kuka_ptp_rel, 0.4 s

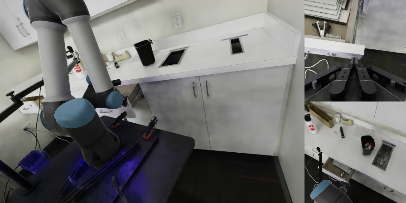R joints -175 -61 159 -213 -83 -14, 326 195 -74, 41 16 -90, 35 -94 0, 1. Camera -154 -511 371, 62 60 -51, 52 -80 -30

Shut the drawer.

PTP_REL {A1 0.07, A2 7.34, A3 -7.51, A4 -7.57, A5 1.73, A6 1.08}
GRIP(0.0)
